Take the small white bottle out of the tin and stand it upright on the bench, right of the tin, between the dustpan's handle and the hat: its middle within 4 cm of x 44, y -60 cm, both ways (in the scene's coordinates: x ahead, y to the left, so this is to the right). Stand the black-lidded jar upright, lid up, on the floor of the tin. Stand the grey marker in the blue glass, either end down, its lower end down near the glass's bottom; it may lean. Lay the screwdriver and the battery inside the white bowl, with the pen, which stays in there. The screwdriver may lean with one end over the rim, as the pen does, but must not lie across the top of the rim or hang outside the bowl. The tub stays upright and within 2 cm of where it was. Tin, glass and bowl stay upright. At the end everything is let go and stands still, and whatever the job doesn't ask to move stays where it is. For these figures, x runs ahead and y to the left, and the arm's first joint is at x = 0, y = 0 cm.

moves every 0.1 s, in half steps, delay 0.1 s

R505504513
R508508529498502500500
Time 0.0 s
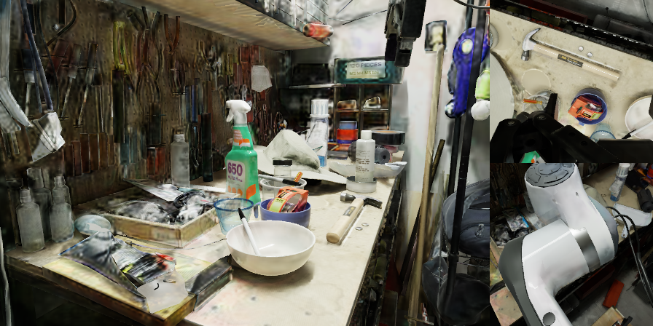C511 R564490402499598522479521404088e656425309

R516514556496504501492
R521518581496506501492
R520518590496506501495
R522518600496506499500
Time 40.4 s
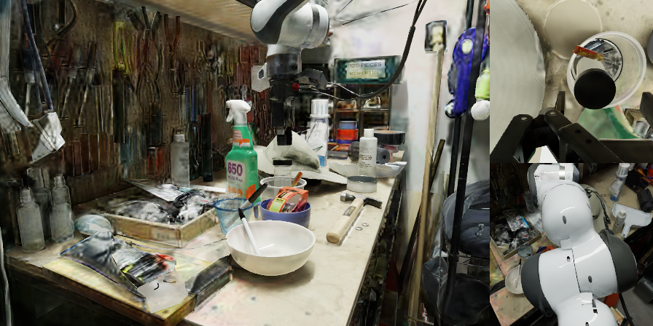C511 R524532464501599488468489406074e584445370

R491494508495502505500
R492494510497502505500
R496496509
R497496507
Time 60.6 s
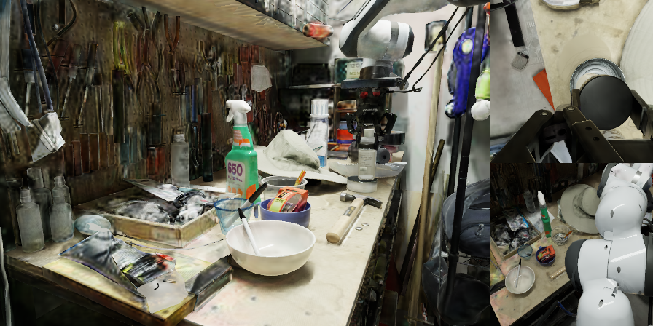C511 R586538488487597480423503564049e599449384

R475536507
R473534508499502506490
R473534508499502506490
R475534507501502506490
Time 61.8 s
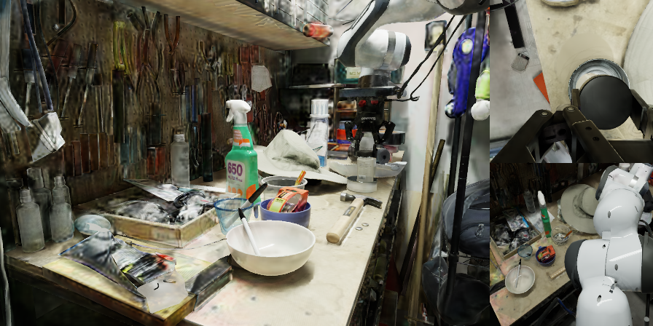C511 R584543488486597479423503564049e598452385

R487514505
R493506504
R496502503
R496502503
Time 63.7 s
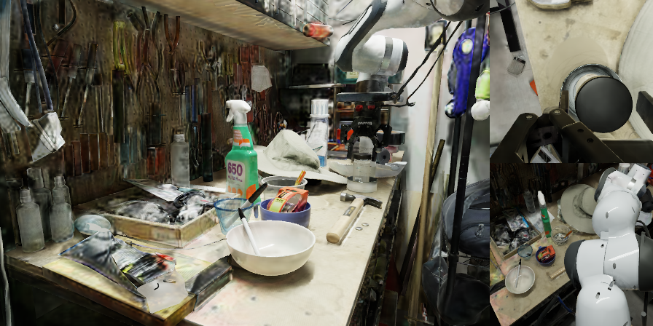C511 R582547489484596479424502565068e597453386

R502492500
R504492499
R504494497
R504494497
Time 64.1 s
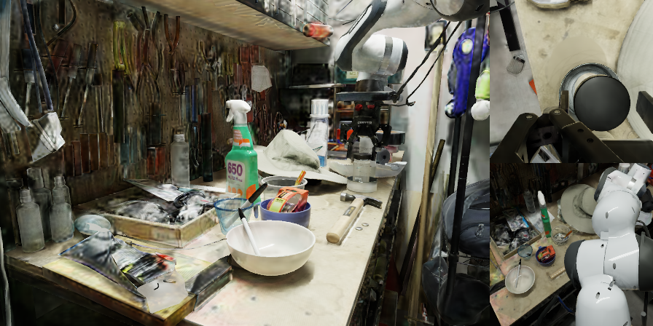C511 R582546489484597479424502564068e597453386

R501496496
R499496496
R499480496502500500500
R499466494504500499500
R485442487509498494500
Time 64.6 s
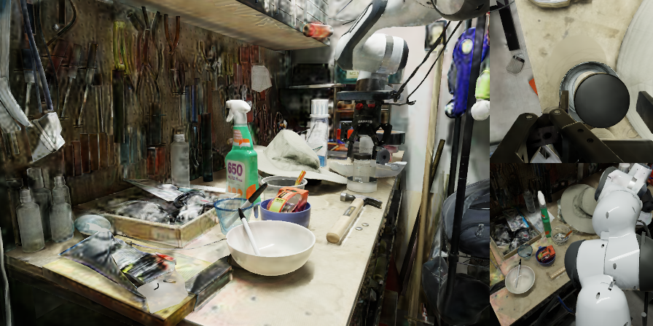C511 R582545489484597480424501565068e597453385

R472426475513498491500
R450442457514498489460
R433464442514500487460
R429486435510502488462
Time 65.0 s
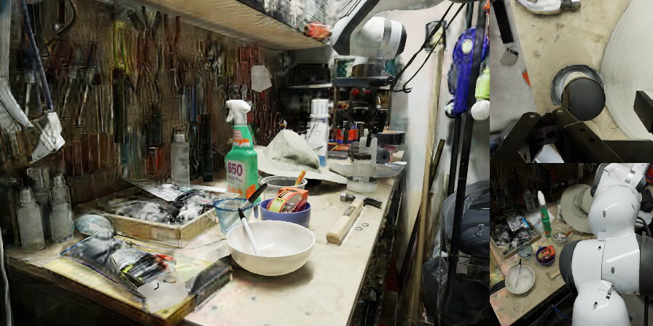C511 R577535489486598486422498563059e596448381

R429504433508502488473
R431510432508502488483
R434512436510502488493
R457508448508504490500
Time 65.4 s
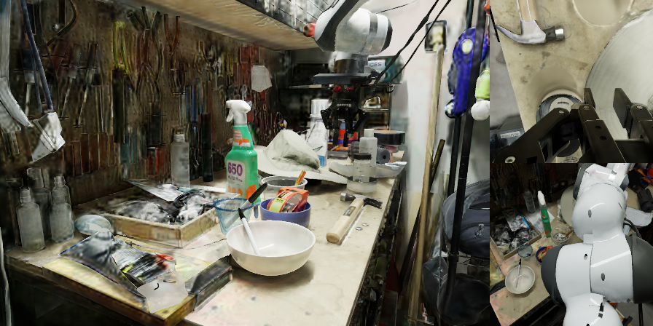C511 R564534482489599491422497562026e592442372

R455504448509504492500
R453504448509504492500
R442504445508502490500
R455502452506502491500
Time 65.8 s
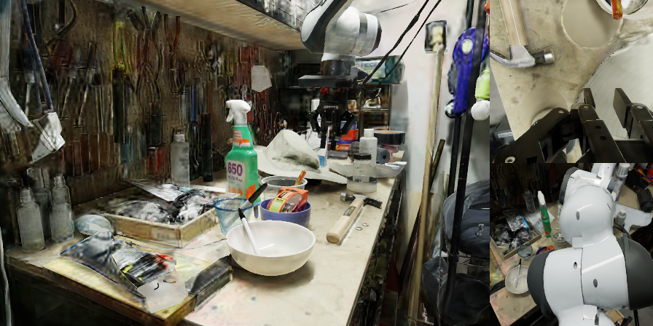C511 R554535476491599495422496562026e589438366

R456502454508502490500
R463502461509502492500
R468502464509502492500
R471502467507502493500
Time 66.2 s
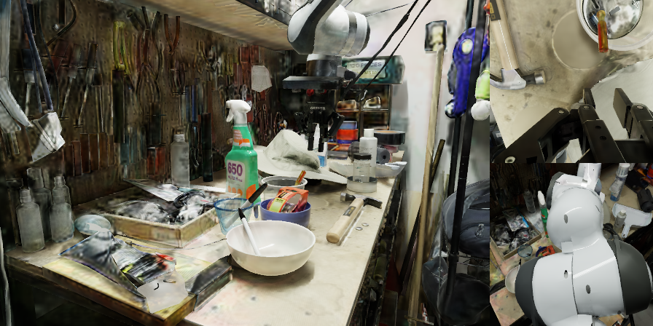C511 R545535471493600498422496562026e587437362

R477502470505504493500
R485502477505504493500
R492500481505504493500
R494500483505502493500
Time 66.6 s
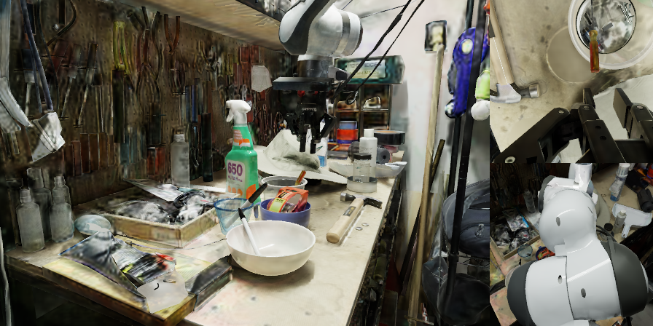C511 R539536467495600500422496562026e586436360

R494500483505502495500
R494500483505502495500
R494500483505502495500
R497500484505502495500
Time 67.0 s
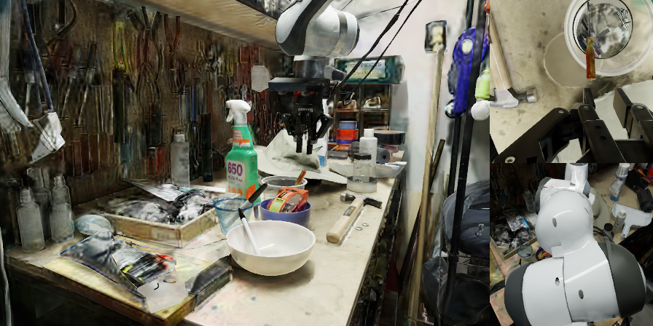C511 R537536466495600501422496562026e586436359

R502498487503502495500
R506498491503502495500
R511498492503502495500
R511498492503502495500
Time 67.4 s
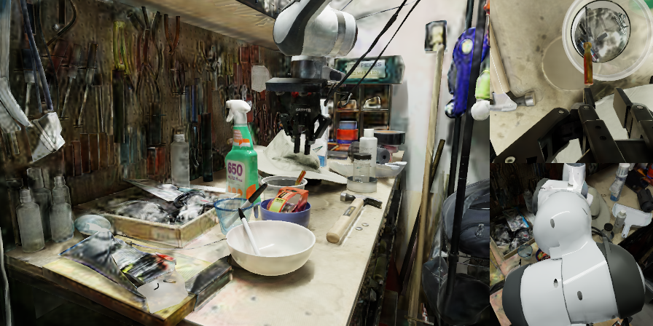C511 R536536465495600501421495562026e585435358

R511500492503502493500
R507500493
R503500493
hold
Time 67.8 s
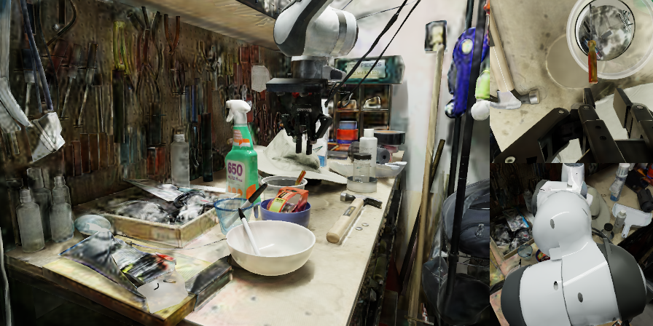C511 R537536464498600502422497562026e586435357

hold
hold
hold
hold
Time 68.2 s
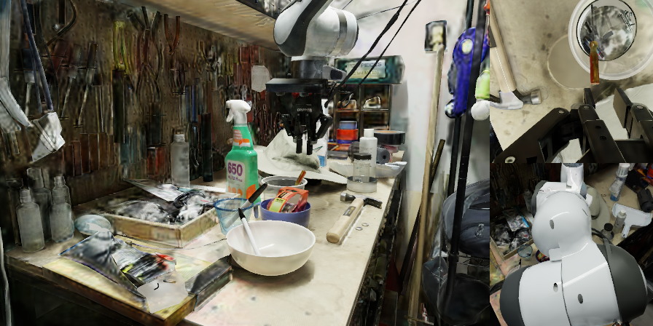C511 R537536464498600503422497562026e586435357

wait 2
R498508502
R498516500
R496538501
R494554499500498502500
R490552500
R488554500
R486550503
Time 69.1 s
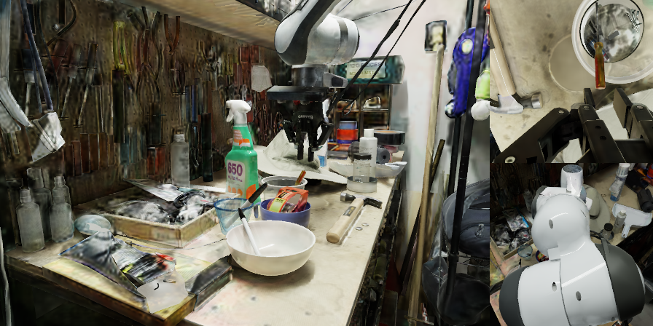C511 R538541463499600503422497562026e585435357

R487544505
R487538505497496505500
R487534507497496505500
R487532507497496505500
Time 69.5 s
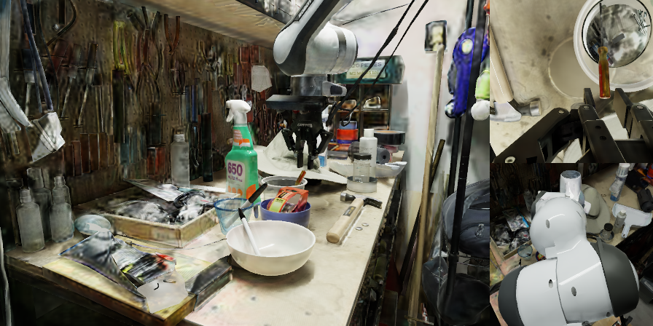C511 R538545463500600503422497562026e584436358

R489532508499496504500
R489530508499498504500
R489530508497498507500
R489528508497498507500
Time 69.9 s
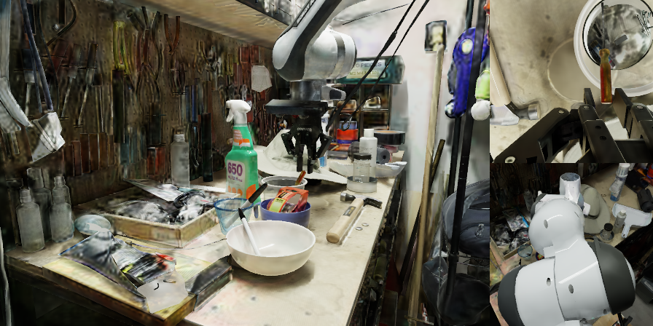C511 R538548463500600504422498562026e583437358

R489524508497498507500
R489520508497498505500
R489516508497498505500
R489514508497496505500
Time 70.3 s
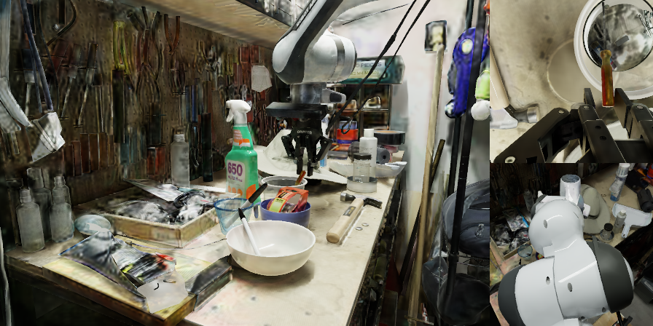C511 R538549463500600504422498562026e582438359

R489514508497496505500
R489514508497498505500
R491512508
R492508510
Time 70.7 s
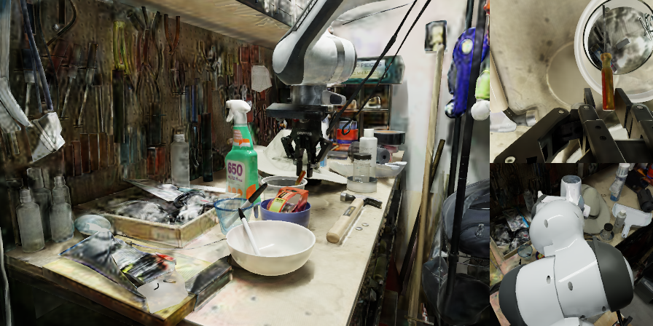C511 R537550462498600502421497562026e582438359

R492502510
R493498507
R496498503
hold
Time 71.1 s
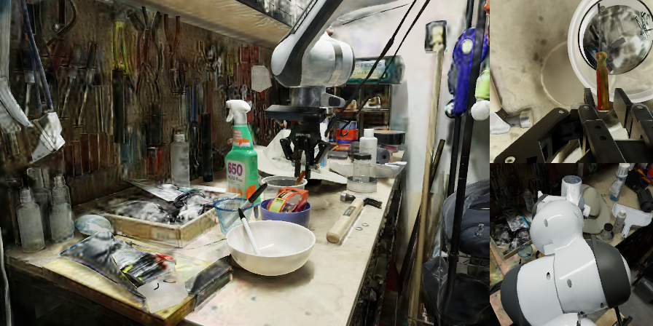C511 R536551464497600503421496561026e581439360

hold
R501498496
R501498496
R501498496
R503498495
R503498495
R501498496
R502498498
hold
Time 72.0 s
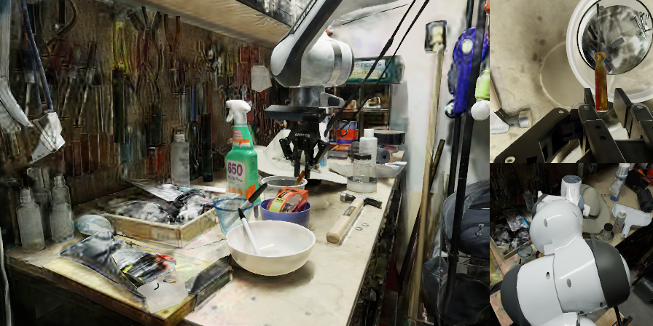C511 R536551464498600502421497561026e581440360

hold
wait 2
R502498500500500500474
R502498500500500500474
R502498500500500500478
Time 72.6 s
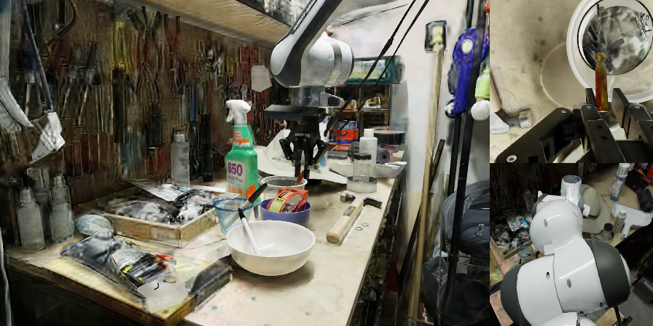C511 R536551464498600502421497561018e581440360

R502498500500500500488
R502498500500500500490
R502498498500500500490
R502498498500500500490
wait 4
R502486500
R504470499
R509432502
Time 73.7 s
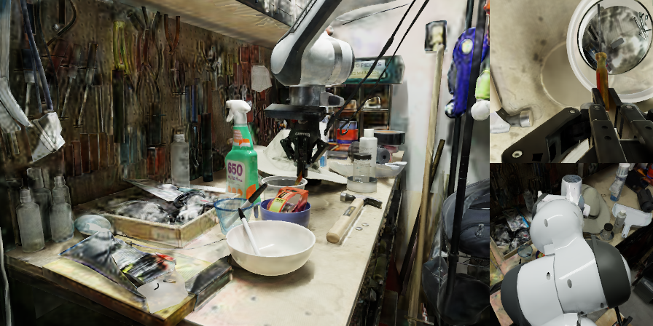C511 R536550464497600502421497562011e582439360

R511396504502498500490
R510382490502492498490
R507382472500490498490
R498418441500484498490
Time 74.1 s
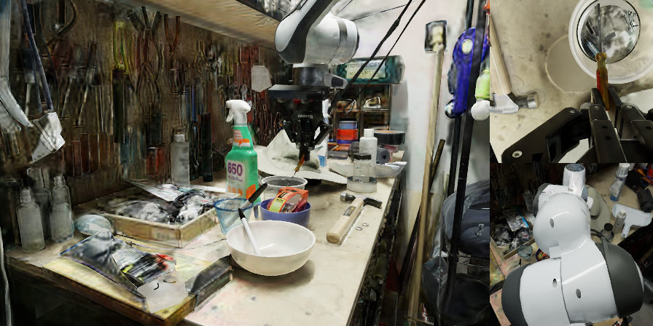C511 R537537464496600501420496560011e586435358

R494452420497480496490
R492482412497480496490
R494500401497478496490
R495506397497478496490
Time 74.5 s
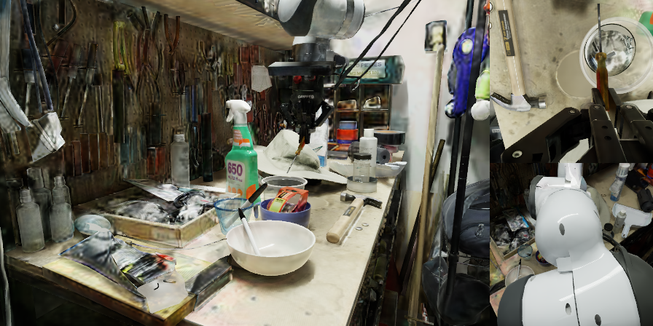C511 R535528454496600499416497553011e592429352

R495506395498476498490
R490504394500474500490
R487502395500474502490
R485500397500472502490
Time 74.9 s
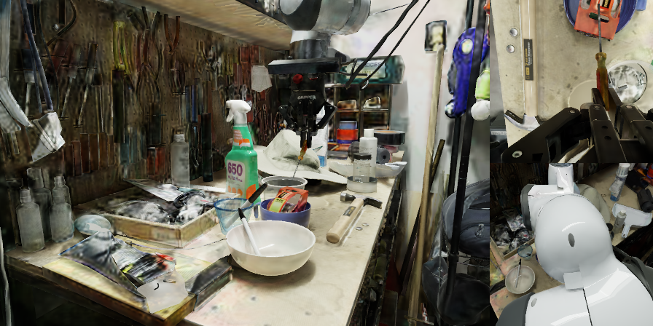C511 R534528440498600495410501544011e597425347

R478502400500472502490
R472504404501470504490
R467506407501470504490
R463506412500468502490
